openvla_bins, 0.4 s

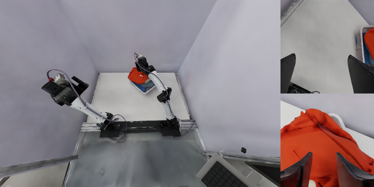R 0 -279 932, -25 -50 83, 93 -37 5, 40. L -420 -35 631, -26 -43 87, 74 -66 -11, 88. Camera 955, 3 -51 -86

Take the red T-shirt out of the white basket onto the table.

128 128 129 128 129 128 114 128 128 128 128 128 128 255
